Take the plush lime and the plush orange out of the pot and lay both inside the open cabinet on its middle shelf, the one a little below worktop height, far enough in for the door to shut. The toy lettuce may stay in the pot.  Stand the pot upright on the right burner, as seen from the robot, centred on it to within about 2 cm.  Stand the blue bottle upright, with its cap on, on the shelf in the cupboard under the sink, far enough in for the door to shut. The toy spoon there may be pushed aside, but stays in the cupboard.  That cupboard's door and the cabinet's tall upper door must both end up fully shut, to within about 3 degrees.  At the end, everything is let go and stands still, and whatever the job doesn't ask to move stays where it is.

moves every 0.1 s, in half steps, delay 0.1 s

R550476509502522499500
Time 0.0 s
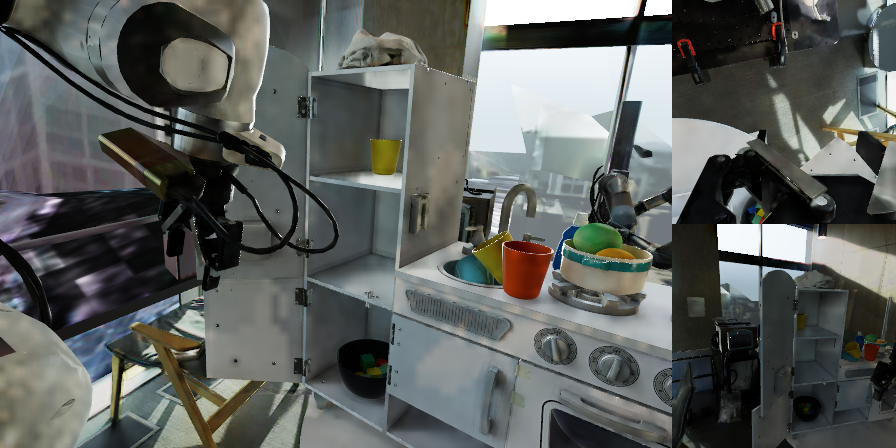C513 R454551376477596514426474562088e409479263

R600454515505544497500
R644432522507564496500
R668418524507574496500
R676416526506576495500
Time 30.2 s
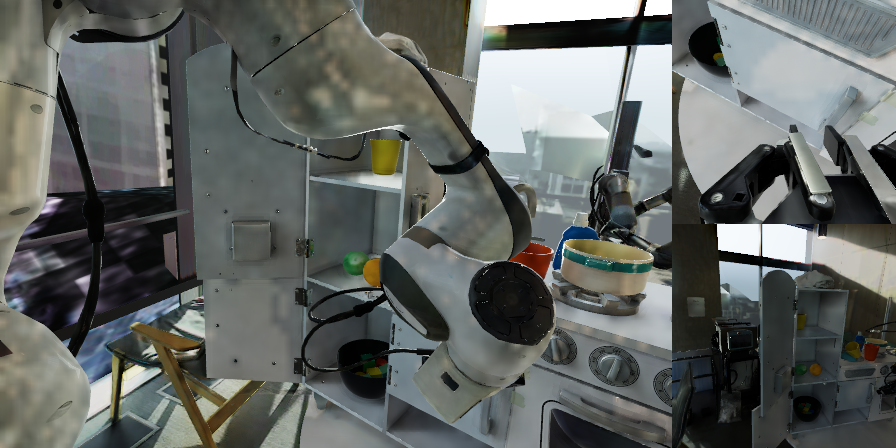C513 R560597384518571568597498476032e463469332

R561526512503506505500
R542506519
R534494519507500498500
R530492517507500498500
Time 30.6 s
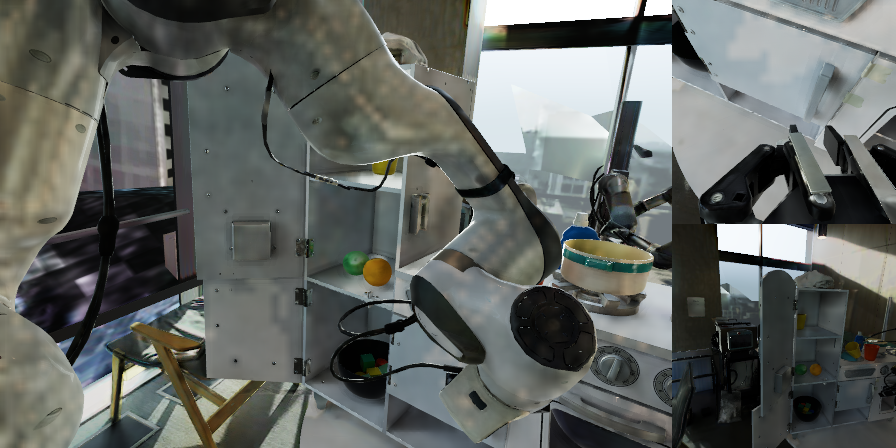C513 R565601385517572567597501475032e468473338

R528496511
R520502504
R512506502
R504506501
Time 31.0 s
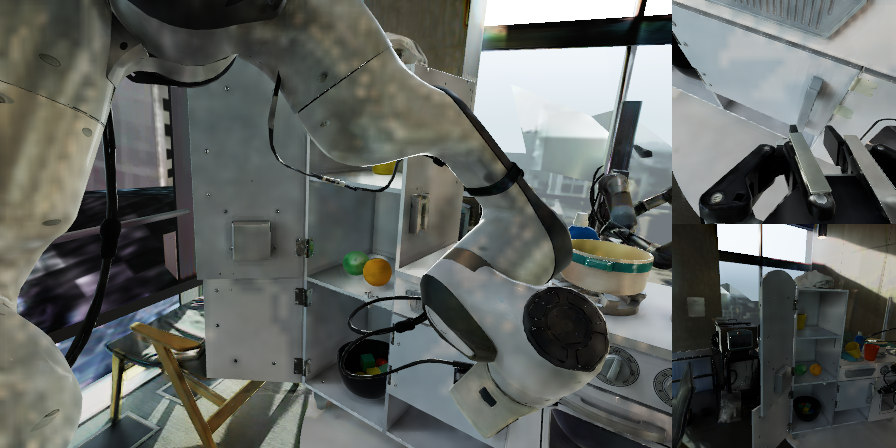C513 R568600386518571568597501474032e470474339

hold
R498498501
R496496501
R498496499
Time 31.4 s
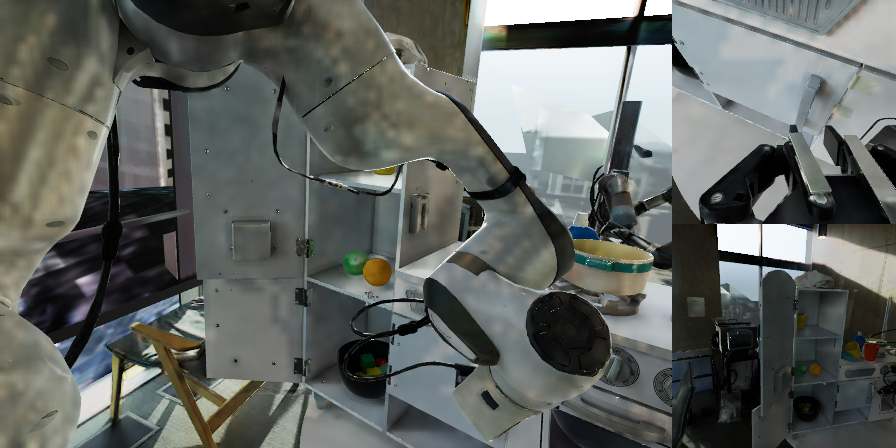C513 R568601386518571568597501474032e470475340

R496496499
R496496499
R496496499
R496496499
R496496499
R497496497
R497496497
R497496497
R496496499
R496498499
R494500498
R494502498
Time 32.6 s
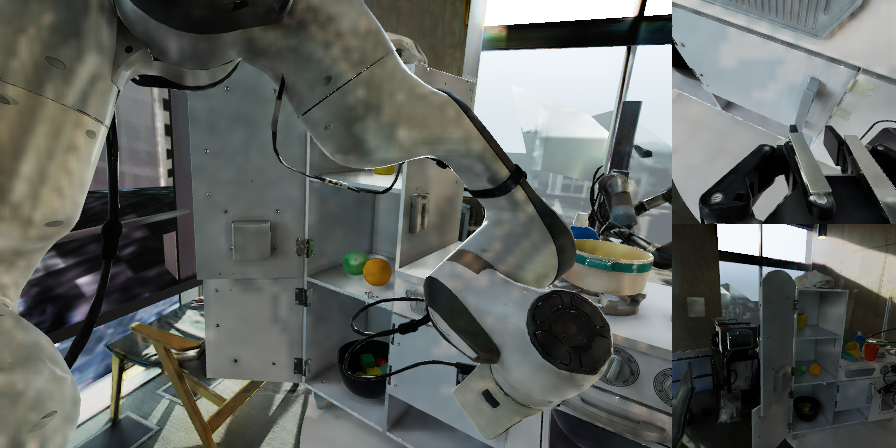C513 R569600386518570569597500474032e470475340

R497502497
hold
hold
hold
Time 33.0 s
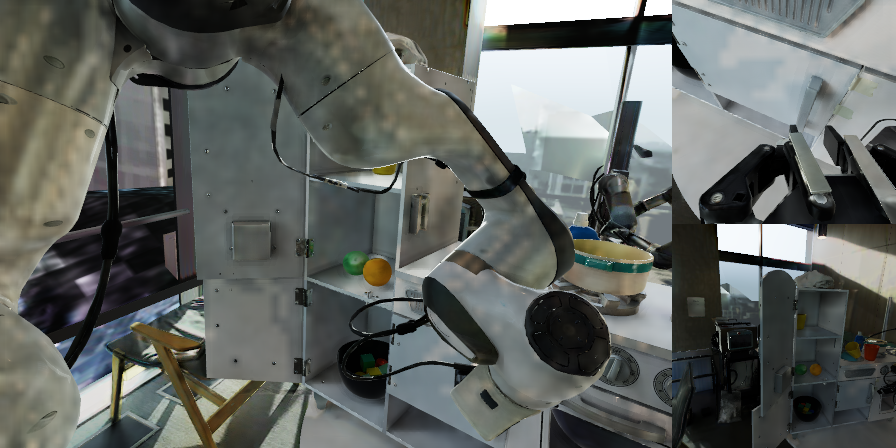C513 R568600386518570569597501475032e470475340

hold
R504520514
R506538529
R509550538
R515562540
R521564540
R528562540
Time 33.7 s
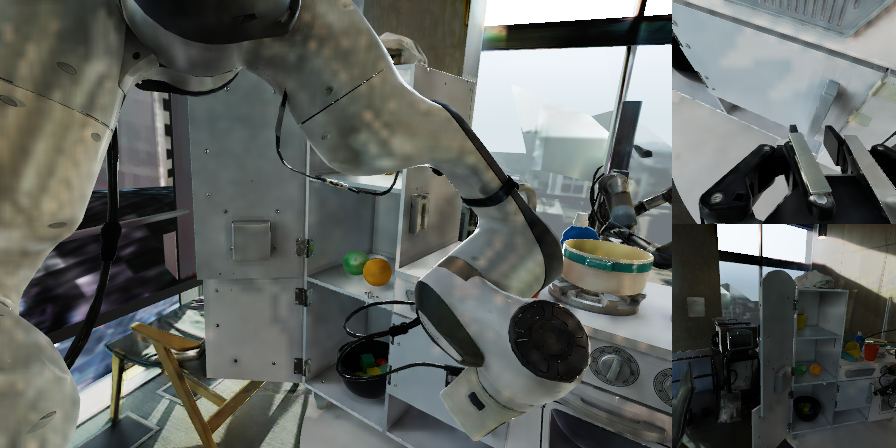C513 R566605392517570570597501475032e471477343

R529548530
R526536525
R520528518
R517522513
